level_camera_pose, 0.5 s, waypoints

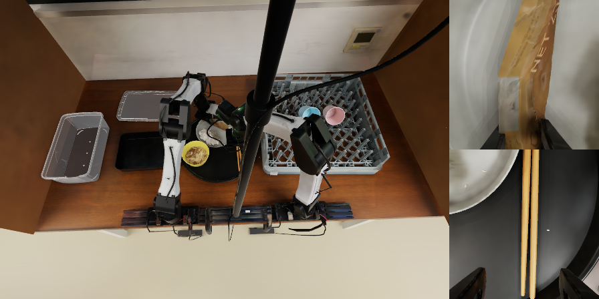R 44 817 466, -1 99 15, 100 0 7, 52. L -75 892 636, 33 94 -13, -39 1 -92, 23. Camera 916, -1 88 47, 100 2 0
R511704367499599515600500507052 L481723409533594487461501408023

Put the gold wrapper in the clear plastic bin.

R513726364500599512600499505052 L478712406531594486466498406000
